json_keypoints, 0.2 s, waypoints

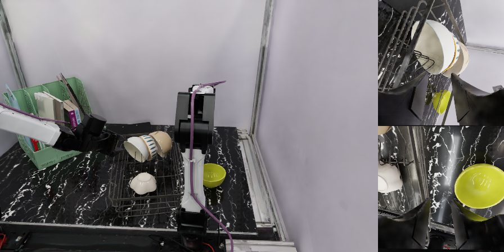R 320 -296 150, 25 22 -94, 15 -97 -19, 35. L 345 -19 154, 85 -22 -47, 39 -34 86, 39. Camera -547 -319 732, 87 4 -48, 4 -100 0
{"right": {"points": [289.2, -323.1, 263.2, 315.7, -269.4, 155.5, 323.9, -323.3, 145.0]}, "left": {"points": [242.2, 6.9, 210.5, 356.1, -29.4, 179.2, 333.2, -9.1, 128.4]}}

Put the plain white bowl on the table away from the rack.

{"right": {"points": [300.2, -305.4, 265.7, 320.0, -251.5, 156.6, 327.6, -306.2, 145.5]}, "left": {"points": [246.3, 4.0, 220.7, 363.9, -26.3, 197.8, 343.0, -10.4, 145.1]}}
